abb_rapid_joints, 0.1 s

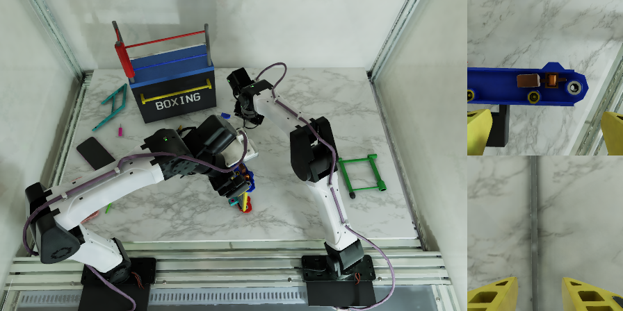R joints 30 137 120 -51 15 51, 501 -75 61, 42 -5 -90, -40 -91 -13, 31. L joints -56 84 83 -55 3 6, 195 -15 234, 24 -49 -83, -90 -44 0, 80. Camera -170 -5 946, 50 -1 -87, -1 -100 1
T_ROB_R: MoveAbsJ [30.2,137.3,119.5,-51.2,14.6,51.4], vmax, fine, tool0;
T_ROB_R: g_MoveTo 30.7;
T_ROB_L: MoveAbsJ [-56.1,84.5,82.7,-54.6,2.9,6.0], vmax, fine, tool0;
T_ROB_L: g_MoveTo 79.5;

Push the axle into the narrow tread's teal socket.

T_ROB_R: MoveAbsJ [28.9,140.1,121.0,-47.5,13.1,50.4], vmax, fine, tool0;
T_ROB_R: g_MoveTo 30.1;
T_ROB_L: g_MoveTo 80.5;
